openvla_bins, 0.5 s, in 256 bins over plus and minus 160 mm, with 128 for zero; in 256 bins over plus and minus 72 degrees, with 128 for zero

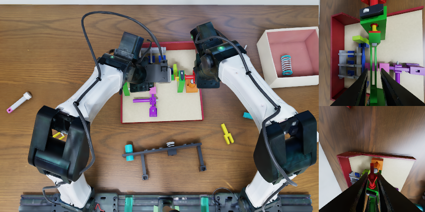R 137 -96 850, -2 6 100, 4 100 -6, 21. L -24 -89 879, 44 4 90, 5 100 -7, 28. Camera 900, 0 -32 -95

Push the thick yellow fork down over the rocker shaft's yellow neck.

129 127 121 128 128 128 59 127 129 129 128 128 128 79
